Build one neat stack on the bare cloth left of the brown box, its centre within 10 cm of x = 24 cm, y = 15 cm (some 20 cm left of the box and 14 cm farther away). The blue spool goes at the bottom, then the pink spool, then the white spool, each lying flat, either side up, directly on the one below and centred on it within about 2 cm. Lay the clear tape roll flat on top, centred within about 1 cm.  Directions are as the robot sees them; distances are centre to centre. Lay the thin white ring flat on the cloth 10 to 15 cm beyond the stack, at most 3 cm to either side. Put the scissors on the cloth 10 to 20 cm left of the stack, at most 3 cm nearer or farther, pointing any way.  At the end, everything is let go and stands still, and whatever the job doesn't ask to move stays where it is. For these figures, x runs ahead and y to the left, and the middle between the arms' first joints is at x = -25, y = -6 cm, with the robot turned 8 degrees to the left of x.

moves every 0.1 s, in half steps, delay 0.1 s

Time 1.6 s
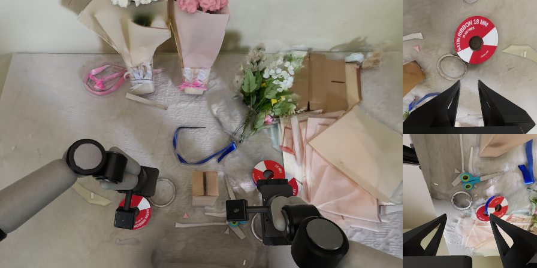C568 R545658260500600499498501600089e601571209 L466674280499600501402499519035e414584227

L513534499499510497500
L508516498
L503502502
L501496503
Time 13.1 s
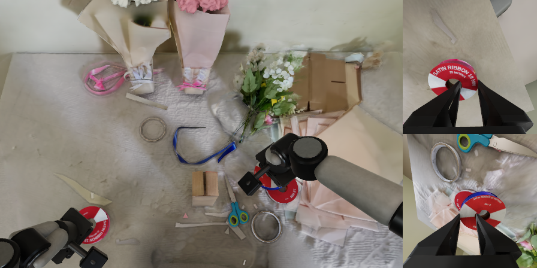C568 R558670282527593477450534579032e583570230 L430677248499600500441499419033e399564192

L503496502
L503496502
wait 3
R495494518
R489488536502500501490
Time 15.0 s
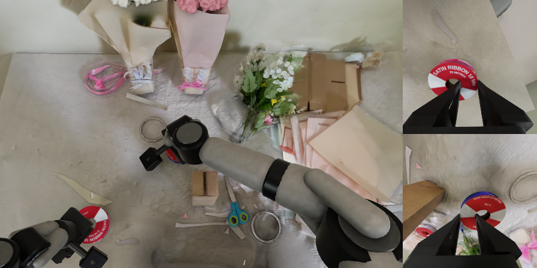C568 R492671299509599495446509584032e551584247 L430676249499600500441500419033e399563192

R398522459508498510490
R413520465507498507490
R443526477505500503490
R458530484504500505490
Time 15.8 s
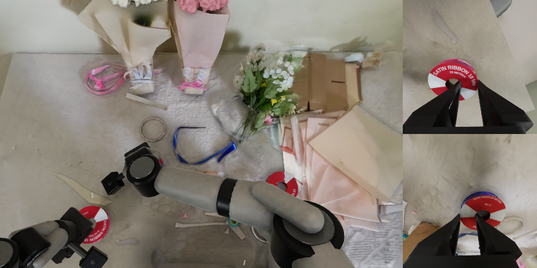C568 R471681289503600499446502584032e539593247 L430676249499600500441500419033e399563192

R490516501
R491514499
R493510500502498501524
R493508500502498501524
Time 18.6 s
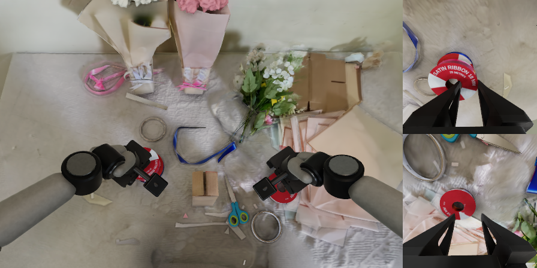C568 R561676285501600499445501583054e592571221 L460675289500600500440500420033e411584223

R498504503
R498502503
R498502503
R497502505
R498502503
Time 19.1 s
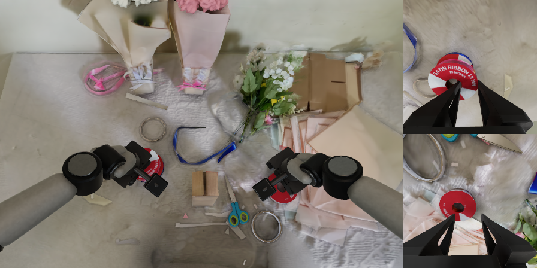C568 R561677285501600500445501583054e592571221 L461676289500600500441500420033e412584224

hold
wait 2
R502512501 L504504501
R501524503 L510508499
R500532500 L511514498
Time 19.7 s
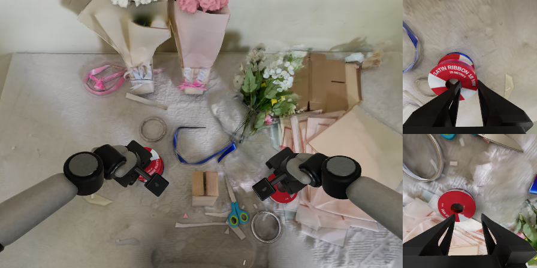C568 R561679286501600500445500583054e592572222 L461676289500600501441500419033e412585224

R497532501 L505518496
R496524502 L499518497
R496518502 L498516499
R496512502 L498512499498500499523
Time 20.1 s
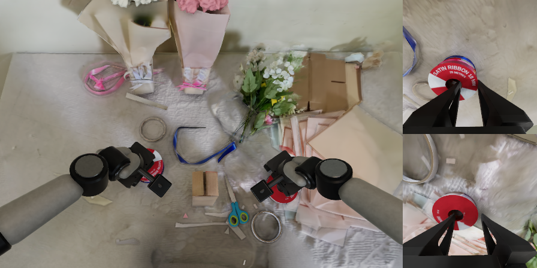C568 R561685286501600500445501583054e591576224 L462679289500600501441500419032e413586225

R498508503 L499510497498500499523
R499504502499500502462 L499506497500500500517
R499502502499502502462
R499498502500500500476 L501484498
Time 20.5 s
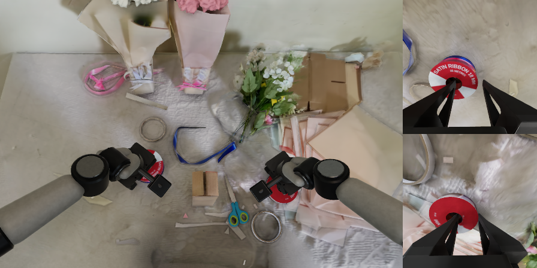C568 R561686286501600500445501584036e591577224 L462680289500600501441501419053e413587225

R497498501500500500484 L501466498
R497488501500500500484 L487458491
R496478499499500502484 L463458490499500502500
R497464498 L422470477496502502506
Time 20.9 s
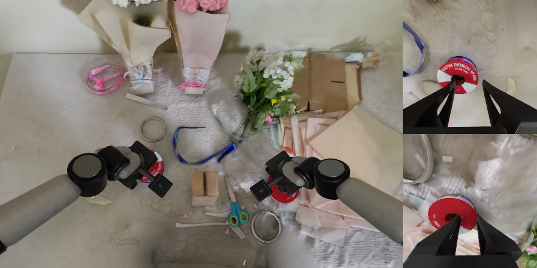C568 R561686286500600500445500584032e591577224 L462675289501600502440502420053e411584223

R504450501 L398476466496506502506
R508452503 L372476462499506502517
R507462500 L367472463500508500514
R505478496 L366470460499508502522
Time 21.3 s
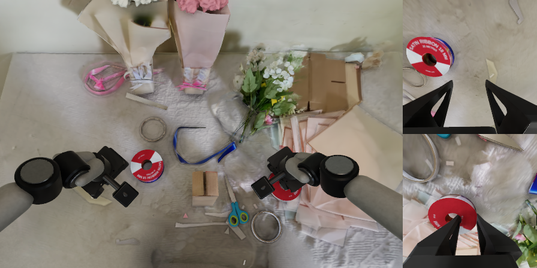C568 R561679287499600500445499584032e592573222 L442670282501600500436500424068e405575213

R502488497 L365468462499508502516
R501494496 L366462467501506503511
R502496494 L372462466501506503500
R501496496 L391466469502506501500
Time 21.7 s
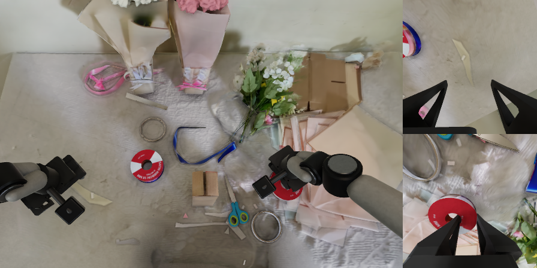C568 R561677287499600501445499584032e592572222 L417665275501600499430500428087e400567203

R502494497 L403470472502504501500
R503494499 L422476477
L432482479499502502500
L452488483
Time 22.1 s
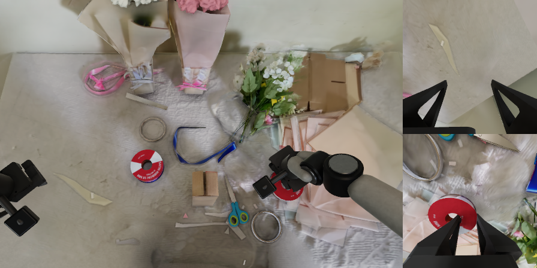C568 R561677287500600500445500584032e592572222 L399659270500600501428500431088e399563198

L464494486
L482496491
L490498493
L498498496
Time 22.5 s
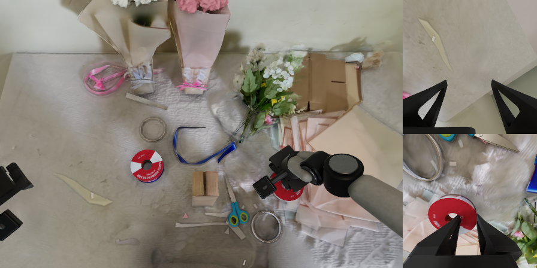C568 R561677286500600500445500584032e592572222 L394658269499600500428500431088e399563197

L498498496
L498498496
L496498495
L498498496
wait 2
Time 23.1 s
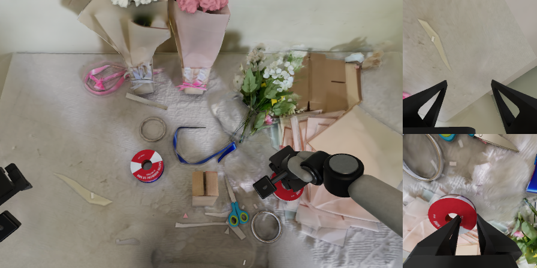C568 R561677286500600500445500584032e592572222 L393657268499600500428500431088e399563197

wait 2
R487496516
R476492532
R446484568
R426480588
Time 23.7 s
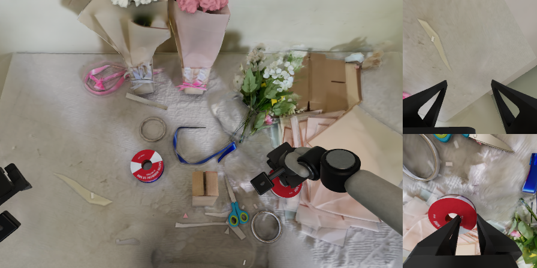C568 R559675290501600499445501584032e590573225 L393657268499600500428500431088e399563197

R397484588
R382490581
R370498563
R362500553
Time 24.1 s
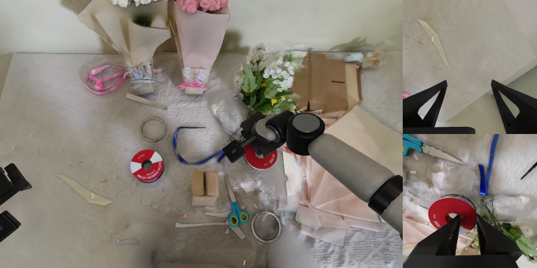C568 R540670308500600500445500584032e578578236 L393657268499600500428500431088e399563197

R357502535
R353502523
R352500506
R351498498
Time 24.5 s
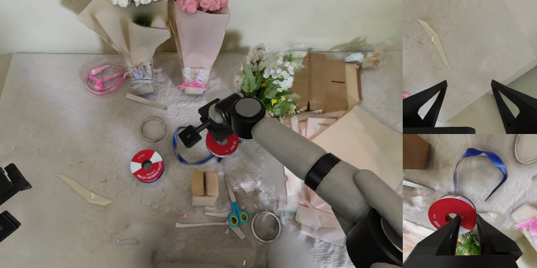C568 R513669316500600500445500583033e561584245 L393657268499600500428500431088e399563197

R352496482
R354494471
R364494459
R376494452
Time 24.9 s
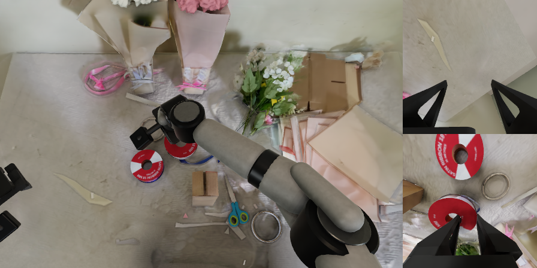C568 R484667313500600500445500583033e544586249 L393657268499600500428500431088e399563197

R398498447
R415502447497500501490
R447518460e472524496
R467530474
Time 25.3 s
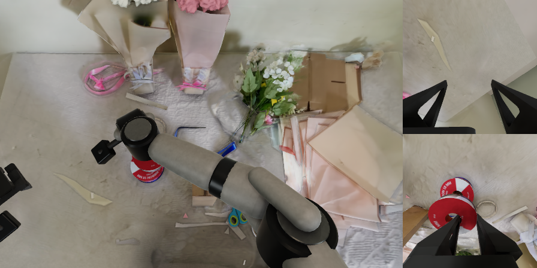C568 R466666304500600500444500583033e533588249 L393657268499600500428500431088e399563197

R485538483
R493538496
R497524501
R496512499
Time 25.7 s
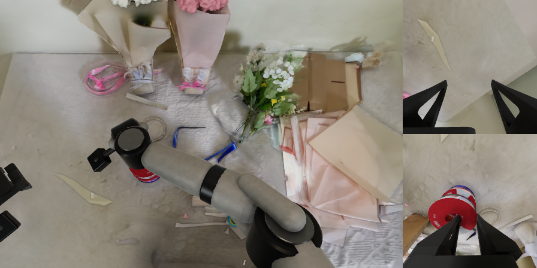C568 R464671301500600498445502584033e531592248 L393657268499600500428500431088e399563197

R493504500
R494502501
R494502501
R496502499
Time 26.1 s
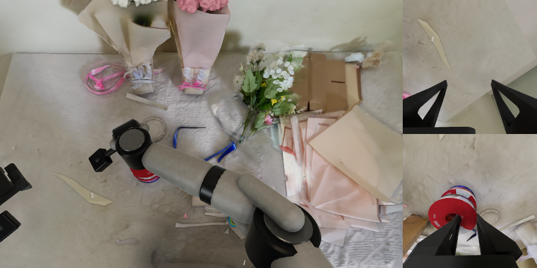C568 R464672301500600498445502584033e530592248 L393657268499600500428500431088e399563197

R496502499
hold
hold
hold
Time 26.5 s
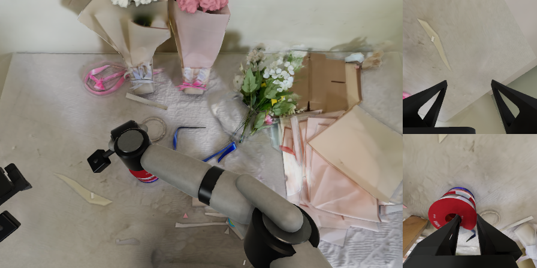C568 R463672301500600498445501583033e530592248 L393657268499600500428500431088e399563197

hold
R499510502
R499518502
R498520499
R497518498
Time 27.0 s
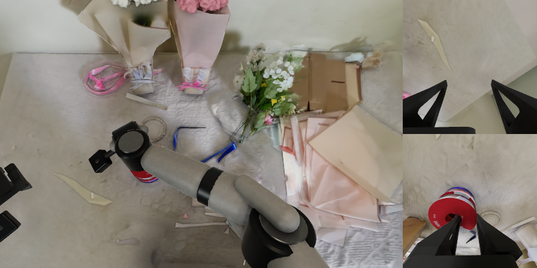C568 R463675301500600499445501584033e529593247 L393657268499600500428500431088e399563197

R497512501499500502523
R498508499497500501523
R500504500500500500518
hold
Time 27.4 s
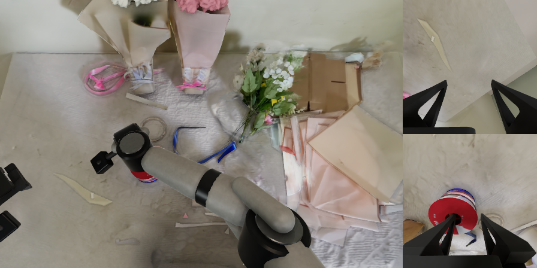C568 R463677301500600498445501584053e528594247 L393657268499600500428500431088e399563197

R499482502
R499466502
R504462491
R515466484
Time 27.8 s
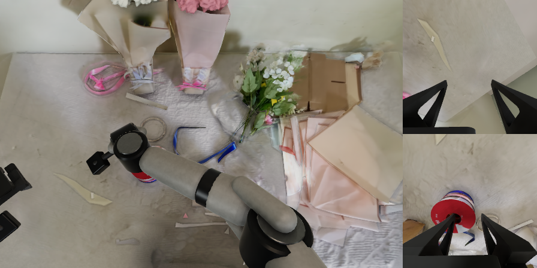C568 R461674300498600499444500583054e530594247 L393657268499600500428500431088e399563197

R528480449
R539488423
R549496400
R558498397
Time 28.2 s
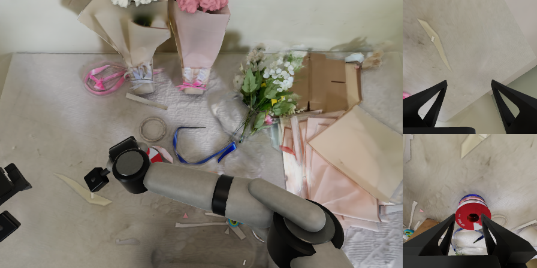C568 R464670287499600498444501583054e540591248 L393657268499600500428500431088e399563197

R567504394499502497493
R572506397499502497493
R583506406501502498491
R591506412501502498495
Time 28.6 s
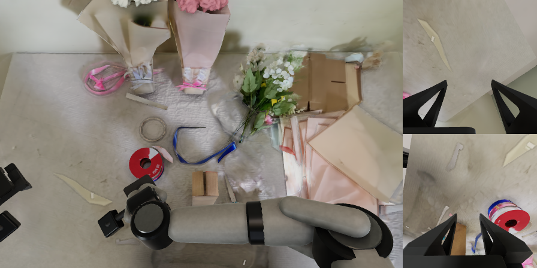C568 R476671263499600498443501582046e555590245 L393657268499600500428500431088e399563197

R607506424501504498493
R614506432501504498495
R626504454502506497494
R632502467502504497500
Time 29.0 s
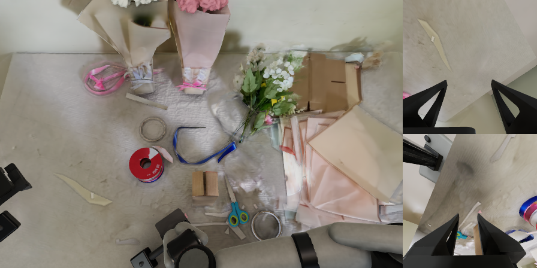C568 R496672246499600498444501583037e573586238 L393657268499600500428500431088e399563197

R634500485
R638498490
R640496506502504497500
R639496510502504497500
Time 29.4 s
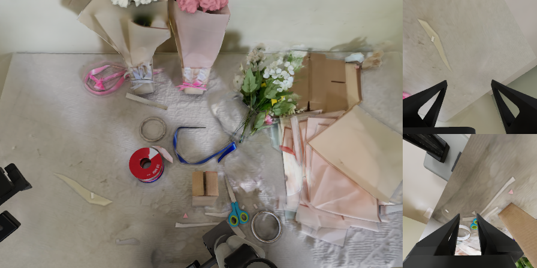C568 R522673241499600498444501583034e590574222 L393657268499600500428500431088e399563197

R629498518504504498500
R627502521502506497500
R608504521
R595506519
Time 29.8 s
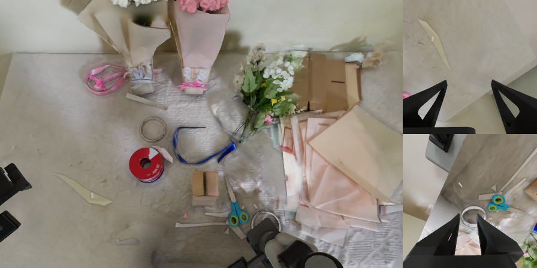C568 R545674242499600498444501583034e598563205 L393657268499600500428500431088e399563197

R564514516
R543518514
R516522508
R506528499
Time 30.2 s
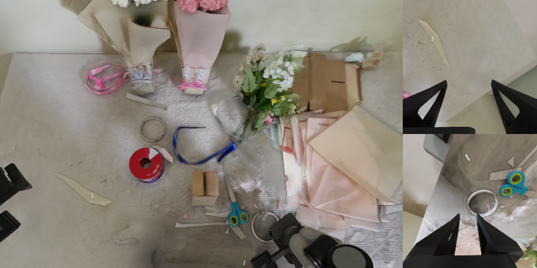C568 R557677245500600499446501584034e600561201 L393657268499600500428500431088e399563197

R498518499
R499506502
R504500505
R504500505
